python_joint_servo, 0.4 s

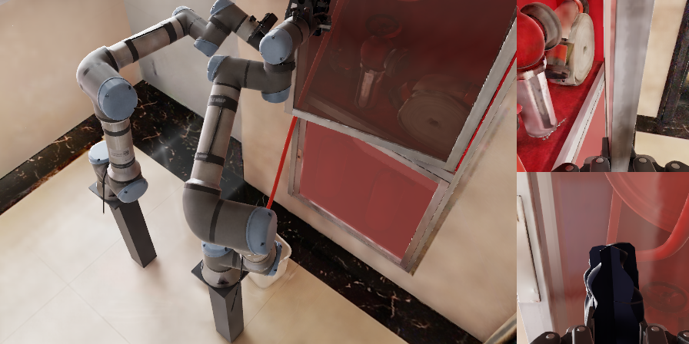R joints -64 -71 -80 -45 78 3, 517 -252 1406, 94 22 -27, 23 -97 0, 36. L joints -99 -97 -84 -54 35 49, 548 -155 1139, 20 -86 -47, -97 -23 0, 15. Camera -538 -906 2253, 47 39 -79, 64 -77 0
right.servo_j([-1.124, -1.238, -1.392, -0.791, 1.364, 0.056])
right.gripper.move(0.036)
left.servo_j([-1.726, -1.684, -1.465, -0.941, 0.612, 0.851])
left.gripper.move(0.015)

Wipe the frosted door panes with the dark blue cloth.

right.servo_j([-1.143, -1.250, -1.386, -0.788, 1.381, 0.049])
right.gripper.move(0.000)
left.servo_j([-1.727, -1.683, -1.468, -0.942, 0.613, 0.851])
left.gripper.move(0.000)
